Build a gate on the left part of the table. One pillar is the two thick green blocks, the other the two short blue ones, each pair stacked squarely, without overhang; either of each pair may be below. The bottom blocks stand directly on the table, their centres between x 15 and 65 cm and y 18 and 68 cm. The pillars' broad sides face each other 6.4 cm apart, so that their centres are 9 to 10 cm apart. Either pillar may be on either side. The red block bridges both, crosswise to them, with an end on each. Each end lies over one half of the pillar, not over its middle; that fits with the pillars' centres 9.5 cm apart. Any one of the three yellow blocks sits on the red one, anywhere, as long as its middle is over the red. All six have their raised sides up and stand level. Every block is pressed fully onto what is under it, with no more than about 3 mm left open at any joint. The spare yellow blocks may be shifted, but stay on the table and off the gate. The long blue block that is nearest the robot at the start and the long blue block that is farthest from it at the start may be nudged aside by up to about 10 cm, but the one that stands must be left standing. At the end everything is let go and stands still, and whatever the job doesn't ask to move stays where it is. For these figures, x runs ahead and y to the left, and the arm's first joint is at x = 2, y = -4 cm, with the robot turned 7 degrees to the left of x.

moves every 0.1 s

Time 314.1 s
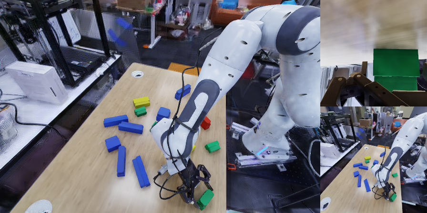C546 R553666288557555439573499568083e578532359

R492479511502502501500
R487472517505503502500
R482471527510506503500
R480473535515508504500
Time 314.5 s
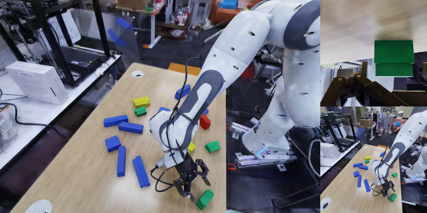C546 R549660292554558440576497565083e583528359

R485480530513507503500
R485484533516509503504
R483488535518511503500
R486493528515509503500
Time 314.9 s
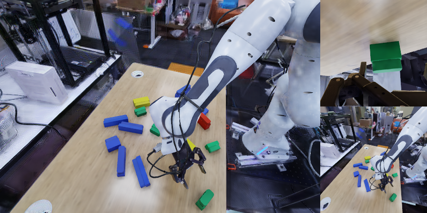C546 R544655302548568445581489557087e590522359

R483495531516510504500
R480497534518512505500
R477498538521514505500
R475498540523516505500
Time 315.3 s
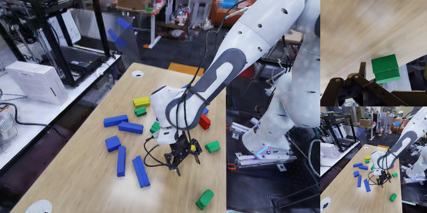C546 R538655313540579452588482544087e596519358

R475497540523516505500
R475498539523516505500
R476498538523516505500
R476499537522516505500
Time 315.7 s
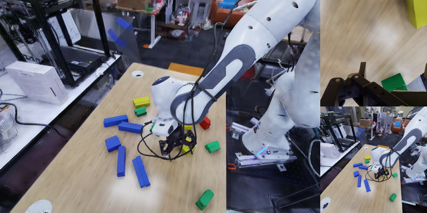C546 R531655326531589467594477524087e600517357

R476499536522517505500
R476500536521517505500
R475500536521517505500
R475499536521517504500
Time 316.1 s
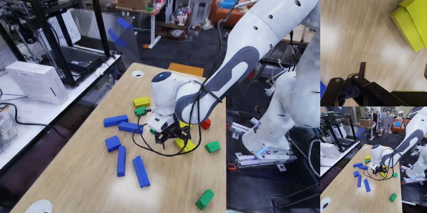C546 R525656337524595481597476505087e601516357

R473499535521517504500
R471498534521517504500
R469499533520517504500
R467501533520516504500
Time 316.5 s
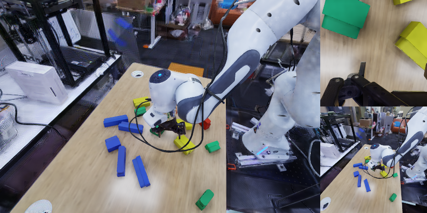C546 R520655349520598500596480482087e601516357

R467505534520516503500
R466507534520517503500
R468509532519516501500
R471509528517514501500
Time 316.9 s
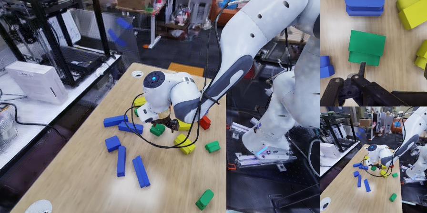C546 R513655361518597517592490462087e597518357

R474508521514511500500
R477507517512509500500
R480506514510507500500
R482505512509506500500
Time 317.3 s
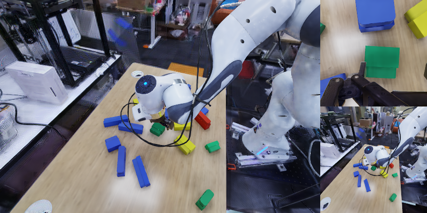C546 R509656369520594528587496450087e591521357

R484506509507504500500
R486507507506503500500
R487508504505502500500
R489509502504501500500
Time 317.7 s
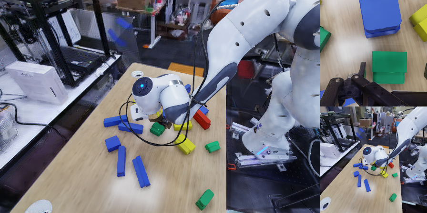C546 R507657372521593531585499447087e589523356

R491511501503500500500
R492510500
R491510499
R490508499
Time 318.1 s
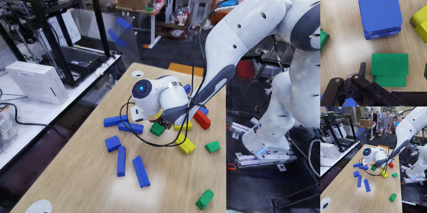C546 R508659372522592532584498446087e588524356

R489506498
R489505498
R489504498
R489504498
R489504498
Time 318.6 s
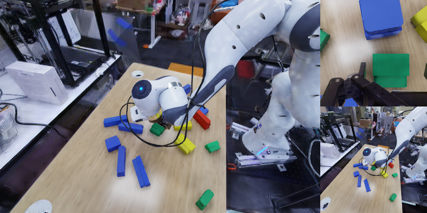C546 R507659372522592532585499447087e587524356

R490505497
R493504498
R496503499
R498501501
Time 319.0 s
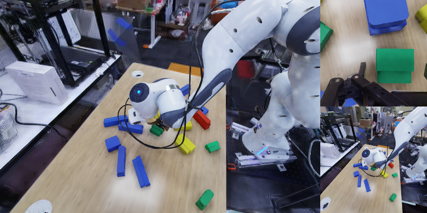C546 R505661372521592533585500447087e585526355

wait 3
R502499499
R502499499
R502499499
R502499499
R502499499
R502499499
R502499499
R502499499
R502499499
R502499499
R502499499
R502499500
R502499500
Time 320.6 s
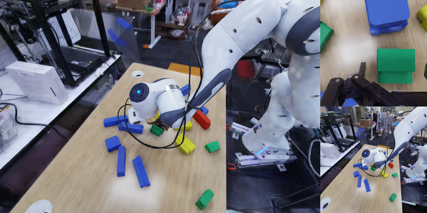C546 R505661372521592533585500447087e585526355

hold
hold
hold
hold
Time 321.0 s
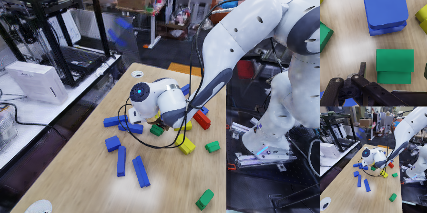C546 R505660372521592533585500447087e586525355

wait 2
R500502499
R501504498
R502510499
R502514500
R502516501
R500517502
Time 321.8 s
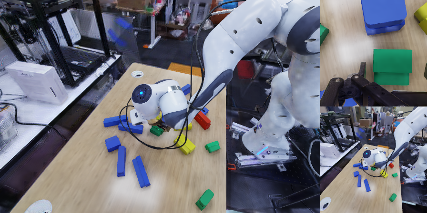C546 R507663371520592533585500448087e585525355

R499517503
R498516503
R497515504
R497514504
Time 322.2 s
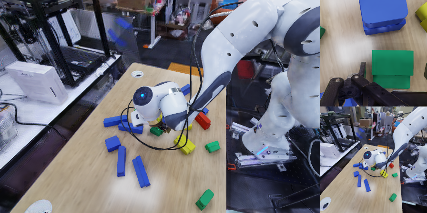C546 R507665371520592532585500448087e584526355

R498513504
R498512504
R498510503
R498509503
